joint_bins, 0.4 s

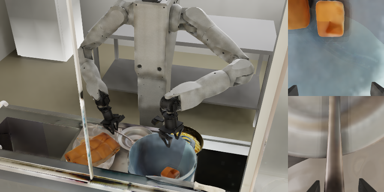R joints 6 -43 32 110 18 -41 53, 361 -153 37, 10 36 -93, 97 -26 1, 37. L joints 65 49 -76 -93 -24 18 89, 612 240 269, 4 13 -99, -90 43 2, 69. Torso joints -68. Base. Head 0 56. Camera 1793 431 1342, -79 -22 -56, -27 96 0

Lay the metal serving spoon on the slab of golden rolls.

129 129 127 128 128 129 129 35 136 172 119 92 144 126 126 199 128 128 128 127 128 128
